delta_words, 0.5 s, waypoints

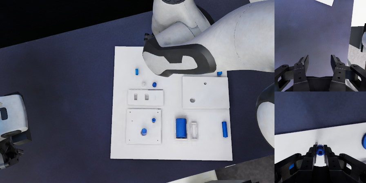R 86 920 411, 1 100 2, 99 -1 -16, 14. L -273 686 85, 2 100 -3, 30 -3 -95, 44. Camera 990, 0 96 28, 100 0 0

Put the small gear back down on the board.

R right 97 down 9 near 45 tipnear 1 tipleft 1 close 14 L right 0 open 1
